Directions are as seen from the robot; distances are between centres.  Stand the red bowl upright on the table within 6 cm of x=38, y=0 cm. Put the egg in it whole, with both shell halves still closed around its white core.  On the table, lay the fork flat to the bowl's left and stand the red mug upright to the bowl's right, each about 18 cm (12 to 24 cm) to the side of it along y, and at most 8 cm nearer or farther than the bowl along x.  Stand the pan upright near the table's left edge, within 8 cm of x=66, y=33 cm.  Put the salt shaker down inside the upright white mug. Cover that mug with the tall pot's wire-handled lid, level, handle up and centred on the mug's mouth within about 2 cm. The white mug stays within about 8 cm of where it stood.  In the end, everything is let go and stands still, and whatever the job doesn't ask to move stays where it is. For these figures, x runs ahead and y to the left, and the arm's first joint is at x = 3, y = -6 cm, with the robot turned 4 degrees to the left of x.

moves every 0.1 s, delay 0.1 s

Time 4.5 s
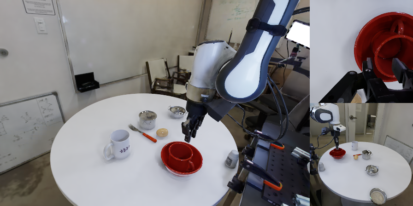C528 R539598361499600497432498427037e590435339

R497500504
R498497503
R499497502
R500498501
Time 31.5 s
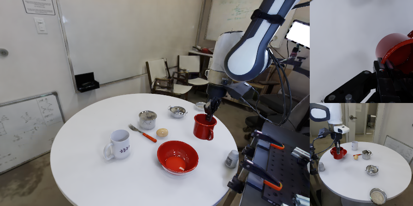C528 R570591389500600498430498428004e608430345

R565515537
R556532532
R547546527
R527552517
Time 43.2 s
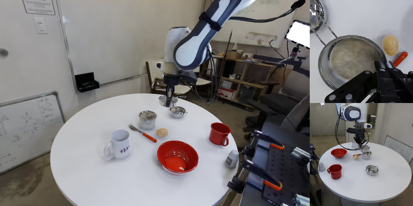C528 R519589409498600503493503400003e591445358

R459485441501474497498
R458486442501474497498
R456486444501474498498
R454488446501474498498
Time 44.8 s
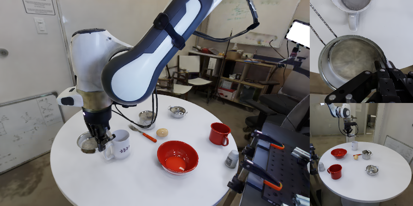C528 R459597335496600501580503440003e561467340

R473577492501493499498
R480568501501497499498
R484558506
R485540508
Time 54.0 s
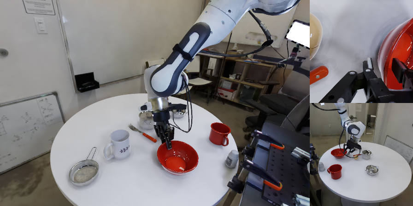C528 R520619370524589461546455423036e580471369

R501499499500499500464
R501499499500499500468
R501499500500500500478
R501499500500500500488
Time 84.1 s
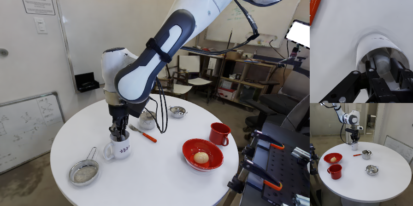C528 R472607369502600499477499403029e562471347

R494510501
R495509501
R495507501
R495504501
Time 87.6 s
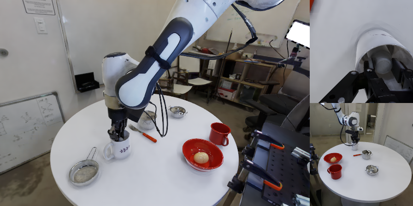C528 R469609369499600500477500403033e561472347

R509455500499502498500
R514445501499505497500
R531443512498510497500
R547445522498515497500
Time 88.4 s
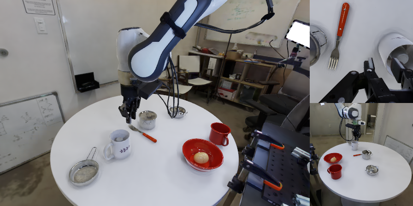C528 R483593382500600502457502410033e571457348

R555538527498520500500
R544545521498517500500
R524543510498512501500
R509541503498507501500
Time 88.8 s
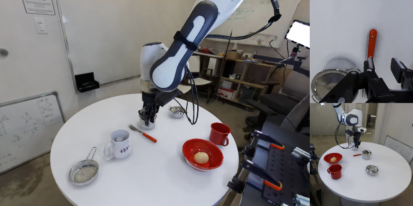C528 R502605392501600501440502420033e573457352

R499526499498503501500
R494513499
R491502502
R491497503
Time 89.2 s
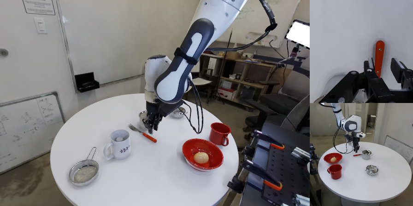C528 R505614392501600501437501422033e571463355

R492496502
R493497501
R495498500
R497499499
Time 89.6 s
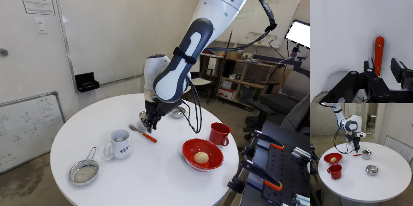C528 R503613393500600501437501423033e571463355

R499500498
R500501498
hold
hold
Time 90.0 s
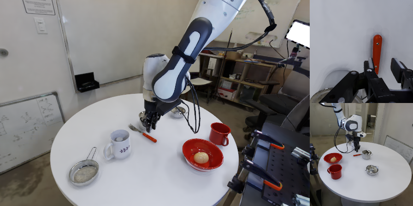C528 R502613392500600500436500423033e571463355

hold
hold
hold
hold
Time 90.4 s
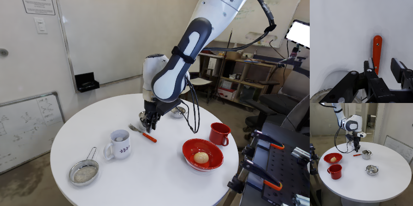C528 R502613392501600500437500423033e571463355

hold
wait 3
R501510500
R501518500
R500519500
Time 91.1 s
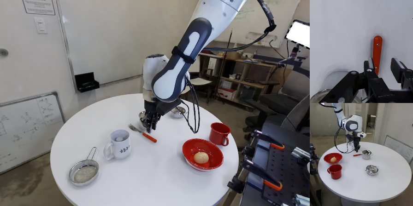C528 R503614392501600499437500422033e571464355

R499521502
R497520503
R496518504
R495516505502500503500
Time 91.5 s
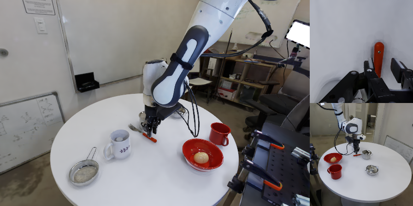C528 R504620391503600498437500422033e569468356

R496514505502500503500
R496513505502500503500
R497512505502500502500
R497512505502500502500
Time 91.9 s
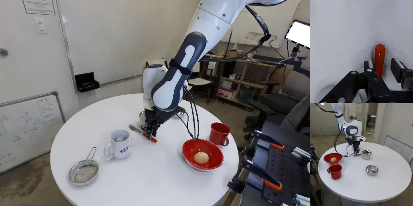C528 R503624391502600498437499423033e569470357

R497510505502500502500
R497507506503500502500
R497504506503499502500
R497502505503499502500
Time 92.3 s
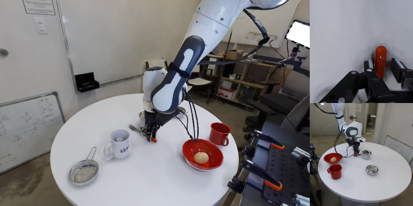C528 R503626391502600497437499423033e568472358

R497502505503499502500
R498502505503500502500
R499502504
R500501501
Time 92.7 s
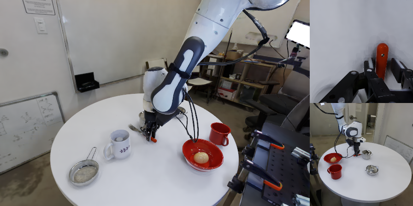C528 R503626392500600499437499423033e568473358

hold
hold
hold
hold
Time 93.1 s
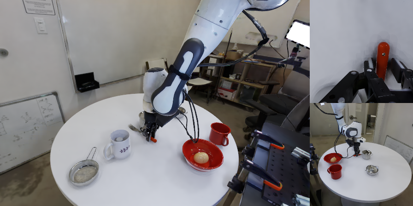C528 R502627392500600500438500422033e567473357

R502499500
R502499500
hold
hold
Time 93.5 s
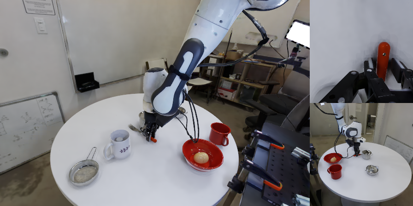C528 R502627393500600500437500422033e567473357

R501499499
hold
hold
hold
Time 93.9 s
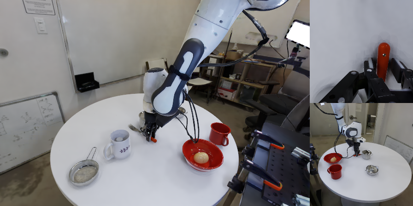C528 R503627393500600500437500423033e567473357

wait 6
R500499499499500500467
R500499499499500500467
R500499499499500500471
R501500499499500500481
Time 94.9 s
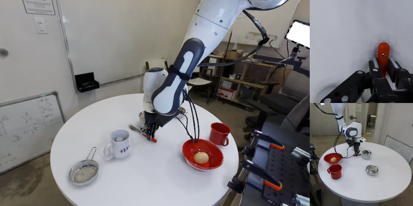C528 R502626393500600500437500423018e567473357

R501500500499500500484
R501500500500499500485
R501500500500499500485
hold
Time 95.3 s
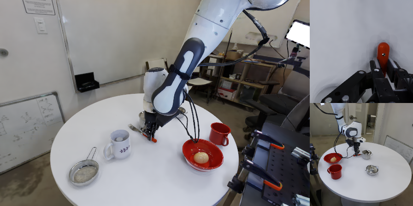C528 R503626392500600500437500423016e567473357

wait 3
R500494500
R500489500
R506482488
R512476476500500500490
R522477458
R529480445500502500490
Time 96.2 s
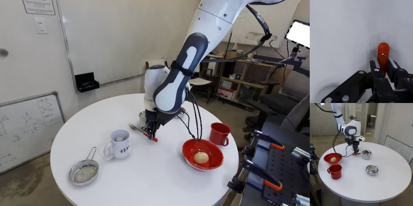C528 R505622388500600499438499422016e569467355

R534483435501504499490
R537485430501504499490
R538486431502505500490
R539485433502505500490
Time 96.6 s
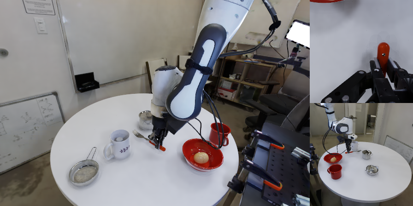C528 R514619366500600498437498422016e569458347

R539485436503506500490
R538484438503506500490
R535486438503506501490
R534488438502506501490
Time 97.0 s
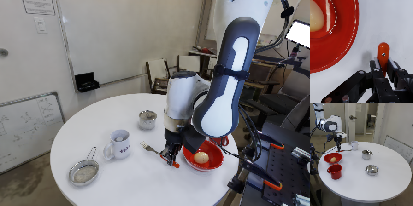C528 R524617347501600498436499423016e569452336

R531498442502506501490
R529508447502506501490
R518519467503505501490
R507528484503504501490
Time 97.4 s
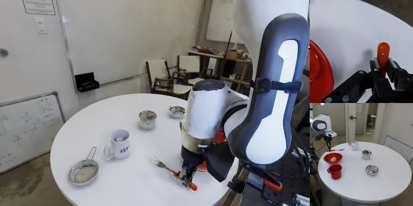C528 R535617326501600498434499425016e567450325

R498530500503504501490
R493529508502504501490
R489523511502504502490
R486516510502504502490
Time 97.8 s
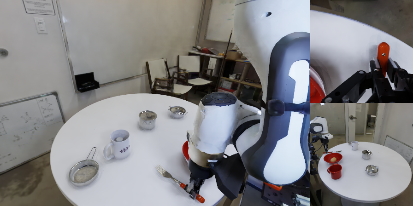C528 R539623322502600498434500425016e563454321

R486511509502503502490
R486509508502503501490
R487508508502503501490
R487508508502503501490
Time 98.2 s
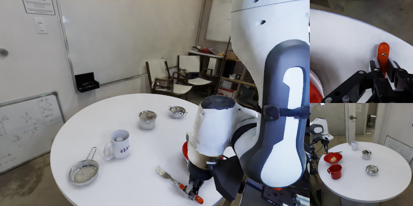C528 R539624323501600498433499425016e562456321

R490507506502503501490
R494506504
R497504501
R499501499
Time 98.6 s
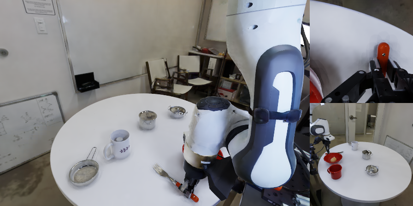C528 R536626325500600500431500427016e560458321

hold
R500498499
R501498500
R501498501
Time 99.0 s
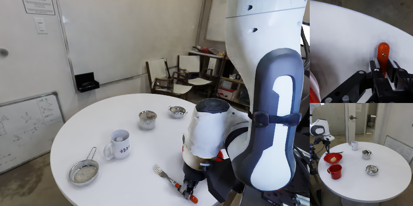C528 R535626324500600500431500427016e560458320

R501498501
R501498500
R501498500
R501498500
R501498500
R501498500
R501498500
R501498500
R501498500
R501498500
R501498500
R501498500500500500515
R501499500500500500515
R500499500500500500515
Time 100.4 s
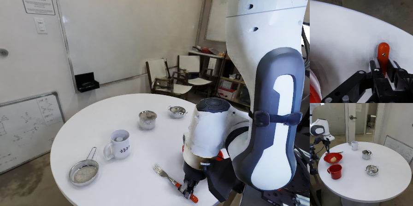C528 R536626324500600500431500427021e560458320

R500500500500500500505
R500493500
R500486500
R499472502
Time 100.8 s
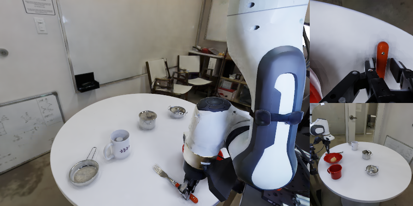C528 R536625324500600500431500427031e561457320

R499460505
R494452521500502498500
R490447536499504498500
R483453553499505498500
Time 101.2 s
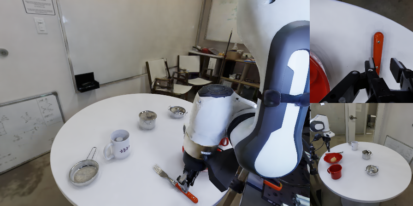C528 R533616327498600501430499429031e567449321

R480461563499505498500
R477473567499505498500
R473482567499505498500
R469490566499505498500
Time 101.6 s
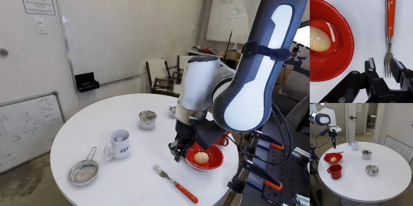C528 R528603346498600501424499435031e577440328

R467495565499505498500
R466498565498506498500
R465501566498506498500
R464504567498506498500
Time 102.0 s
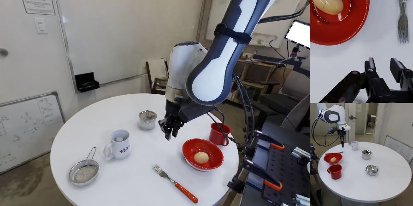C528 R521598367498600502419499441031e580441336

R463505568498506498500
R462506568498506498500
R462507569498506498500
R462508570498506498500
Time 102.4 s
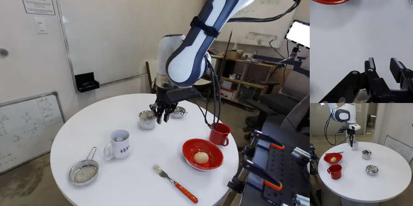C528 R513595387498600501414499448031e579445343

R462508571498505498500
R463509569498505498500
R463511568498504498500
R469518553498502498500
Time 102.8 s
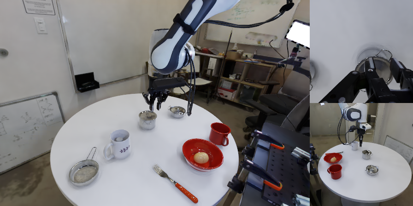C528 R505592408498600502411499455031e576452350

R474525540498501498500
R482526523
R487524511498499498500
R491519504498498498500
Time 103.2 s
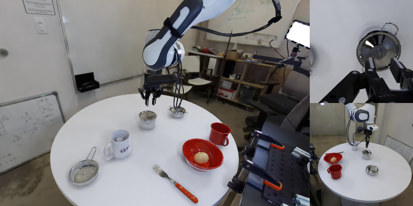C528 R499594420498600501409499458031e574460355

R493514501498498498500
R495511500498498498500
R496510500498498498500
R496510500
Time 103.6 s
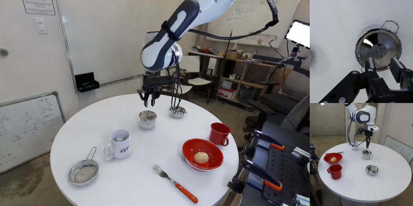C528 R498596420499600501409500458031e572463356

R496508500
R497505500
R498502500
hold
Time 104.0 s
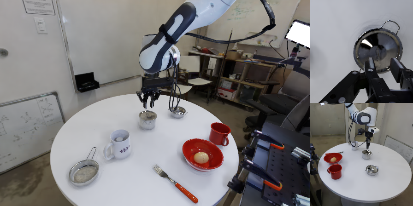C528 R497598421500600499410500457031e571465357

R501498499
R502497499
R502498499
R502498499
R502498499
R502498499
R502498499
R502498499
R502498499
R502498499
R502498499
R502499498
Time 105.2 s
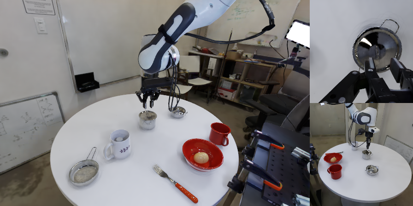C528 R497598421500600500410500456031e571466357

R502499498
R502500498
hold
hold
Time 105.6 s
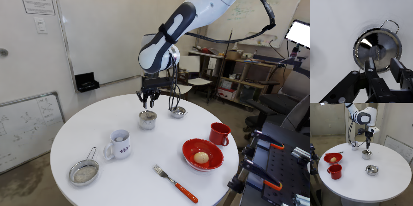C528 R497598421501600499410500456031e571465357

hold
hold
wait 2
R499509501500496501500
R499515501500492501500
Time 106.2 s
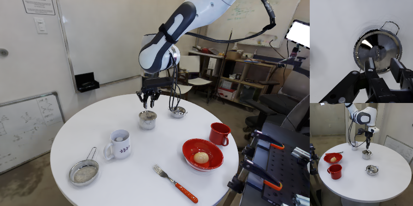C528 R498598420501600499410500456031e571465356

R499517501500492501500
R497520502501491501500
R495521503501490502500
R494521504501490502500
